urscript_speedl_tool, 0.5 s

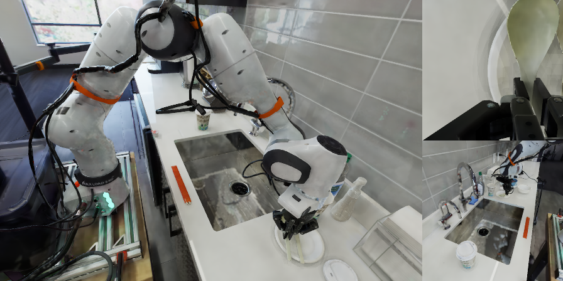R 273 594 369, -4 100 -2, 98 4 -18, 11. Camera 628, 3 56 83, 100 -6 0

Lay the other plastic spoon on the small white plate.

speedl(in_tool([0.001, 0.000, 0.001, 0.00, 0.00, -0.01]), a=5)
rq_move(254)
